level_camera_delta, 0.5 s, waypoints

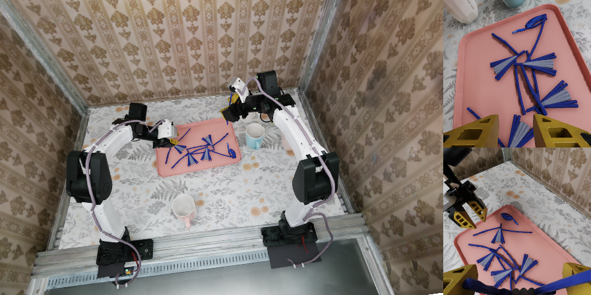R 7 669 605, -81 47 35, 43 9 90, 63. L -203 825 573, 75 62 22, 5 28 -96, 24. Camera 961, -2 84 54, 100 2 0

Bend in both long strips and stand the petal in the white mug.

R560530615496547491496 L491536541504514547501
